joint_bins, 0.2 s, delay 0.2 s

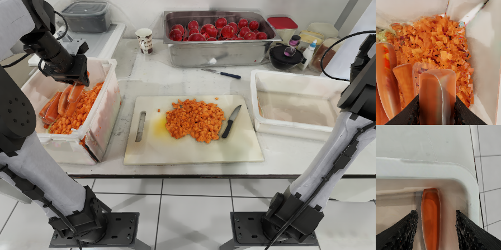R joints -38 134 121 -81 30 61, 293 -562 93, -37 -34 -86, -93 19 32, 45. L joints 16 100 93 -66 6 16, 376 318 181, 31 -2 -95, -3 -100 1, 28. Camera -82 -2 562, 61 -1 -79, -1 -100 1

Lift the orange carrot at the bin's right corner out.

134 128 122 129 138 128 125 128 128 119 138 127 128 0
